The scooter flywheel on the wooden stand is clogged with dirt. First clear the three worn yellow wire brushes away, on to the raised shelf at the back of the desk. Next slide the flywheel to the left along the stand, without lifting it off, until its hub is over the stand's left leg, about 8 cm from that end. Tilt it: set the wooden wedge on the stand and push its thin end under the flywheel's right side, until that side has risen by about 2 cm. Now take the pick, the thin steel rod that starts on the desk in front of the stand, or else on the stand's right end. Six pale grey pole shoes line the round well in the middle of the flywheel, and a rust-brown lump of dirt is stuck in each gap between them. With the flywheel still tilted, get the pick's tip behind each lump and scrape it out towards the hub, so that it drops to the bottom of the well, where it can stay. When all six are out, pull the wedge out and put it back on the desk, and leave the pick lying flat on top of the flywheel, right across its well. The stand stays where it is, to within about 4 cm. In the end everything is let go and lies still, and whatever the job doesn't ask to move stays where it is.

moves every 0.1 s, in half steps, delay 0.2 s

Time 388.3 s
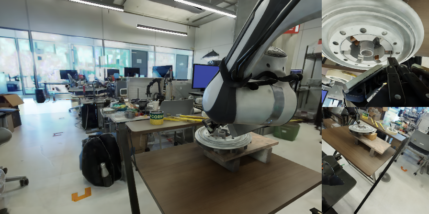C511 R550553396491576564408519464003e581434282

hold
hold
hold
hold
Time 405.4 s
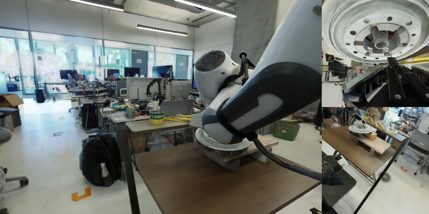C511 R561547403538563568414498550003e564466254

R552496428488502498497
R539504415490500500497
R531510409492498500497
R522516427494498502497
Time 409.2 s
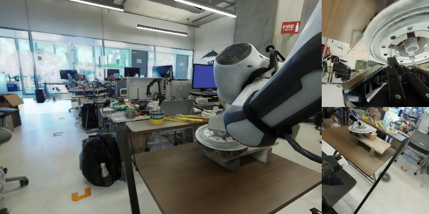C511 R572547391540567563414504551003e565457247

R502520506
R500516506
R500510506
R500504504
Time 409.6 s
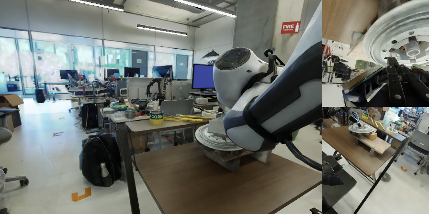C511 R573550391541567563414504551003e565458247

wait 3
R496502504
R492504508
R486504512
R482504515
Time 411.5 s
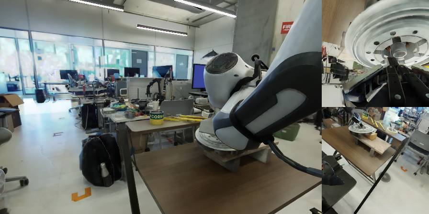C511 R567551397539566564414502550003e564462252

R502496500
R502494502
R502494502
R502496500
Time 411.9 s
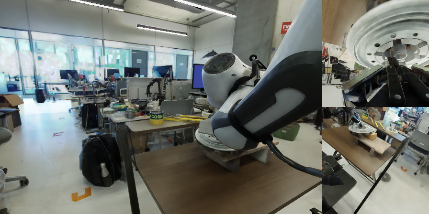C511 R567552396540567562414504551003e564462252

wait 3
R500492498
R498486496
R496470494498500504497
R494458490494502510497
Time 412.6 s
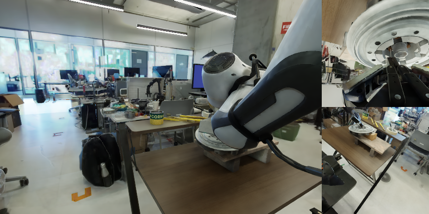C511 R568551396540567563414504551003e564462252

R486456484481504527497
R481460479469508545497
R471476473452512569497
R465490471439512588497
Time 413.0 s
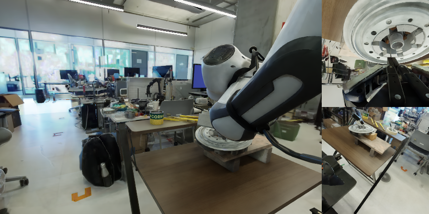C511 R567546398539568562415500553003e566458254

R453500467429514600497
R439494470425514606497
R425480472423516606497
R417470478425516602497
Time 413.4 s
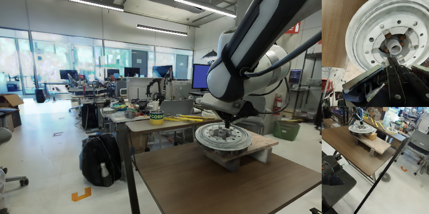C511 R566549395518590539424488564003e575438268

R419470482425518594497
R423480484425518586497e610506635
R434498490432516572497e586538621
R442514496442514562497
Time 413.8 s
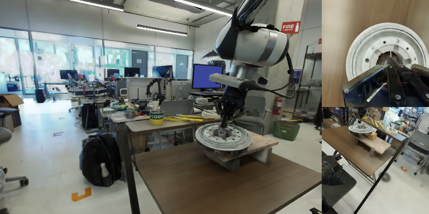C511 R560548392480598504438484577003e592425288

R452528503459510545497
R456542505475508531497
R462544505489504518497
R464538503494502512497
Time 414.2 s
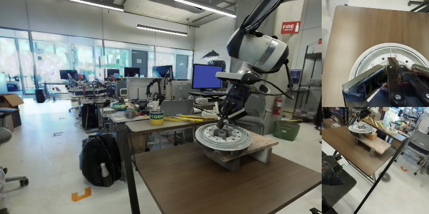C511 R556548390448582476450494586003e604430305

R470522503498500510497
R476510505500500510497
R482502507500502510497
R484500506500502510497
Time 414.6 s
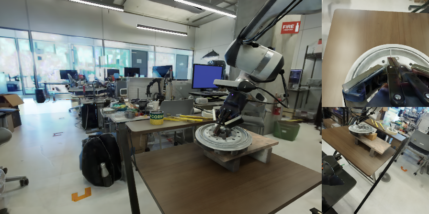C511 R553554390446580472451497587003e604435308

R484500506500502510497
R486500504500502508497
R488502504500502508497
R492502502
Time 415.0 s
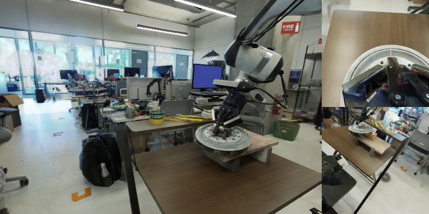C511 R552553390445579473451496587003e604436309

R496502502
hold
hold
hold
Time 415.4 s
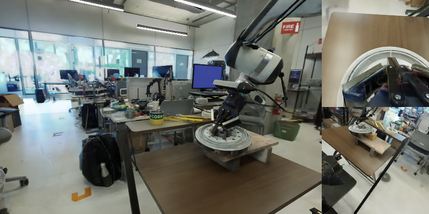C511 R551554391442577473452494587003e605437310

hold
R500504498
R500510498
R500510498500500498514
R502508500500500498511
R502506502502500498509
hold
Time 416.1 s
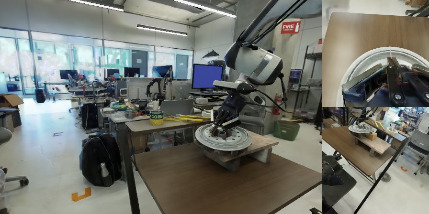C511 R551554390442577473452495587009e604437310

hold
hold
hold
hold
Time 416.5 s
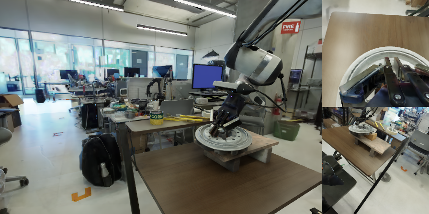C511 R551555390442577473451494587013e604437310

hold
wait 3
R500490498
R500478498
R510460506500500496500
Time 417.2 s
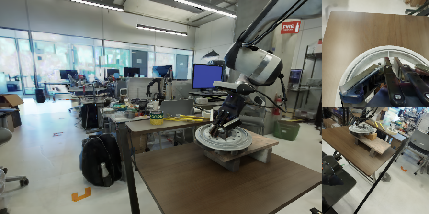C511 R551555391442577473452494587013e604437310

R524444511502500494500
R553438526504500488500
R575436536503502482500
R604454549505504474500
R622472558505504470500
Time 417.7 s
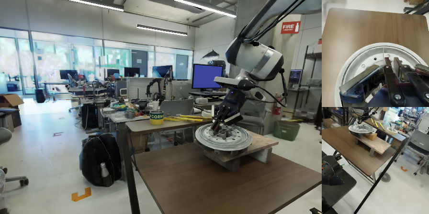C511 R553551394444579476451492587013e605436309

R630490564505504468540
R632500570507506468540
R618508566505506470540
R604512563505506474540e521528527
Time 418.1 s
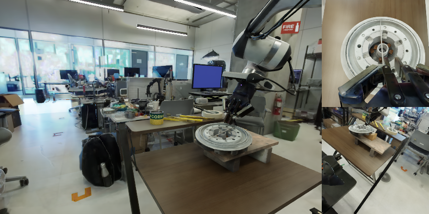C511 R572546405456588482451493587021e608434310

R575512548503504478540e517524524
R553510534502504484540
R527506521500502490534
R512502512498502492525
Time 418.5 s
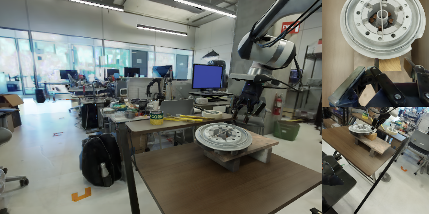C511 R587547414466593487452495588056e610436313

R506500506498502494517
R506500504498504496508
R506498502
R506498502
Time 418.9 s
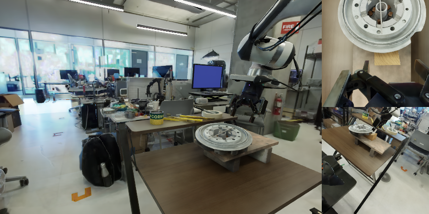C511 R588548415468594487452495587086e610438314

R506498502
R504498500
hold
hold
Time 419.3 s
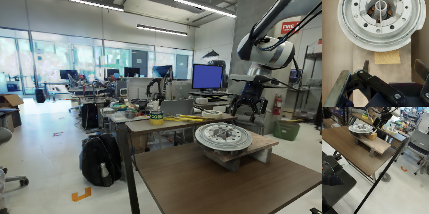C511 R589548416469594487453496588086e610438314

hold
hold
hold
hold
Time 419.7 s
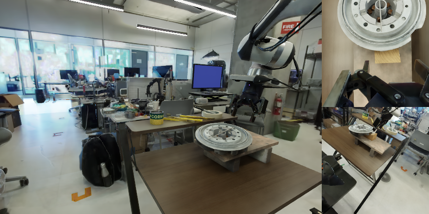C511 R589548416469594487453497588086e611438314

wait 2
R498506498
R498514498498498500500
R494532496498496500500
R490550494
R488564494500494500500
R486572496502494500500
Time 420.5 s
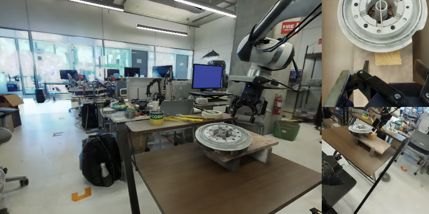C511 R588550415469594486453497588086e611439314

R488568502504496500500
R490560504504496502500
R492542508504496502500
R492528510506498504500
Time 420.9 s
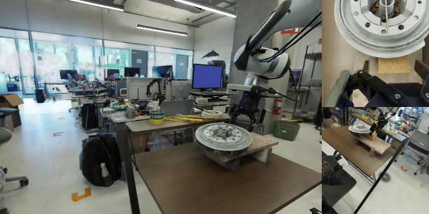C511 R587559413470594484452500588086e610443316

R494516512506498504500
R494508512506498504500
R494506510504498504500
R496506510504498504500
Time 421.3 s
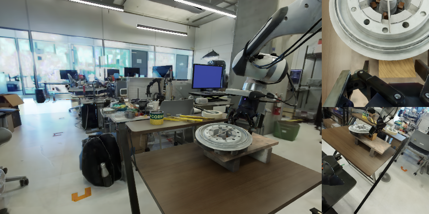C511 R586563412471594484451500587086e609446317

R496502508504498504460
R496500508504498504460
R498498506504498504460
R498500506504498504460
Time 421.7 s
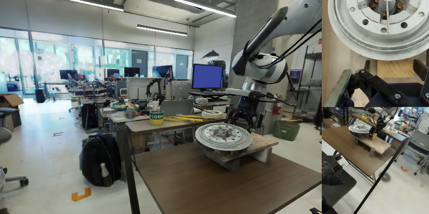C511 R586563413471594484451499587077e609446317

R498500504504500504460
R500502502502500502460
R500502502502500502460
R504496504502500502460
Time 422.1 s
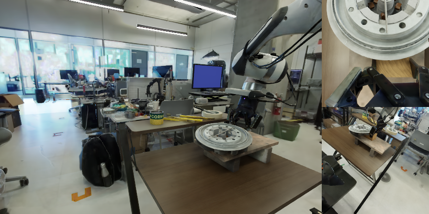C511 R586563414470594485451499587061e609446317

R510492508
R522486513
R535478519
R547478525
R553476528
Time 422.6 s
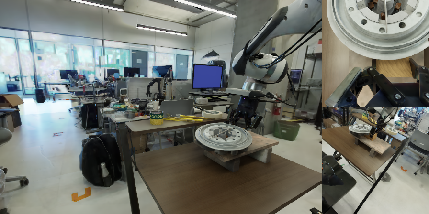C511 R586563414470594485451498587061e609446317

R551478528
R547480525
R545482525
R547484525
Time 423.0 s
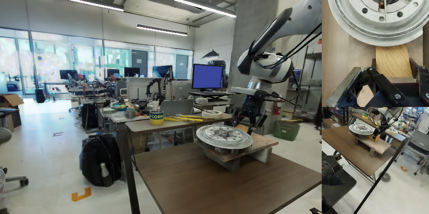C511 R592562417469594487452497588061e612446318

R553474528
R557464528
R551434520496494498490
R544408511496494496490
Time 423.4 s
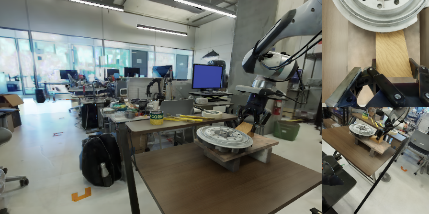C511 R600560422468594488453495588061e616447321

R541406481496494496490
R541410453496496496490
R557454410494498496490
R574496372492500496490
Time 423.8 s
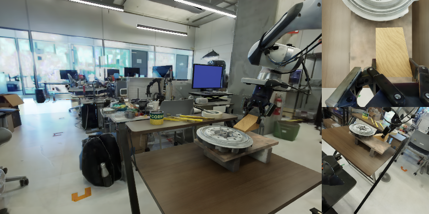C511 R606552425468594488452495588061e620446321

R587534343490500496490e498394442
R593554331494500496490e504400442
R593560325494500496490
R585558325
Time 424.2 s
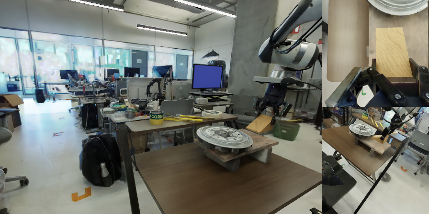C511 R618551414469594486452497588061e620436317

R567564346
R552574368498502502490
R527582407
R512588440
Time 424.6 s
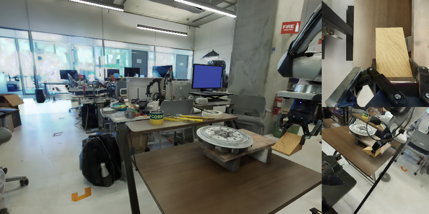C511 R633564394471594483452501588061e621431314

R505576470
R504566488
R504546496
R504530504
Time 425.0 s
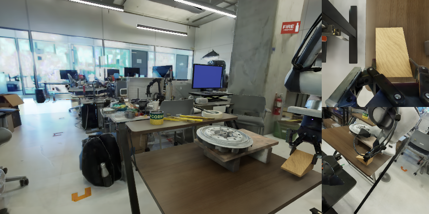C511 R635576384470594482453501588061e621433316

R502516510
R502506512
R502504510
R502502508
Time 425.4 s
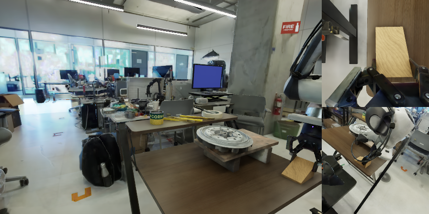C511 R635583383470594482453502588061e621436318

R502502508
R502502508
R502502508
R502502506
R502502504
hold
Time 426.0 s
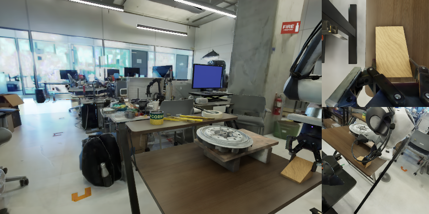C511 R635583383470594483453501588061e621437318

hold
hold
R502498500500500498520
R502496500500500498520
R502486500500500498520
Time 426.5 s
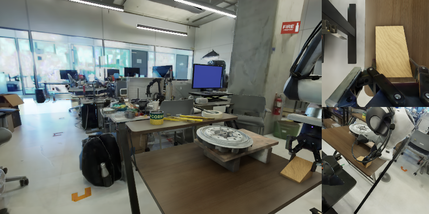C511 R635583384470594483453500588061e621437318

R500476498500500500513
R500452492
R500428486
R501396472
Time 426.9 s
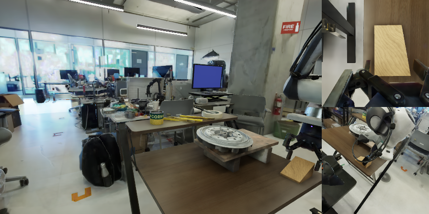C511 R635583385470594484453500588081e621436318

R500372450
R498360418492500500500
R493358396490500500500
R491372386490502502500
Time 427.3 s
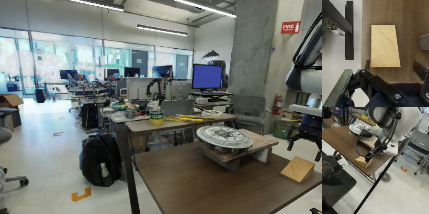C511 R637575387471595487453497588081e622432315

R489388386490502502500
R489412398490502504500
R489434412492502504500e532426427
R492456430492504502500
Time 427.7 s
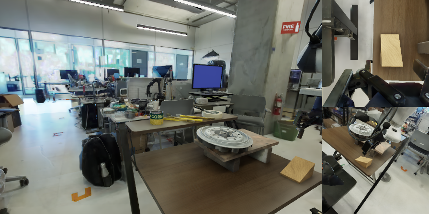C511 R637558380472595487452498588081e623418305

R494470444492504500500
R495480456494504500500
R497486464494502498500
R497488466494502498500
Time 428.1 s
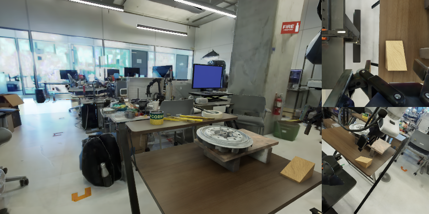C511 R637552373470594486452498588081e626411299

R497486468494502498500
R497486474
R497486482
R500490490
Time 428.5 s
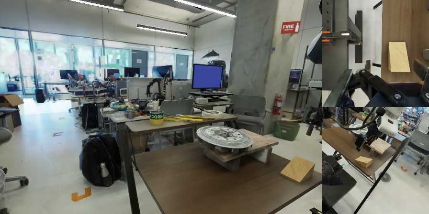C511 R636551371470594484452500588081e626410297

R500496496
hold
hold
R500504502
